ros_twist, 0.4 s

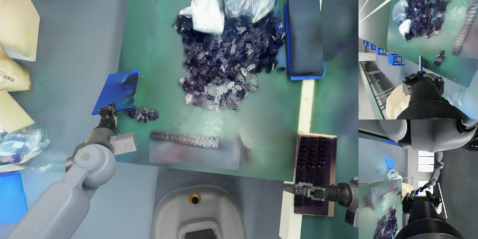R 313 -275 290, 27 96 0, 0 0 100, 45. L 661 211 250, 58 -2 -81, -81 1 -58, 7. Camera 526 9 1080, 6 -1 -100, -17 -99 0

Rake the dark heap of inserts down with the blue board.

right_twist: {linear: {x: 0.000, y: 0.000, z: 0.000}, angular: {x: 0.00, y: 0.00, z: 0.00}}
right_gripper: {position: 0.046}
left_twist: {linear: {x: -0.045, y: 0.001, z: -0.055}, angular: {x: 0.01, y: 0.07, z: 0.00}}
left_gripper: {position: 0.000}
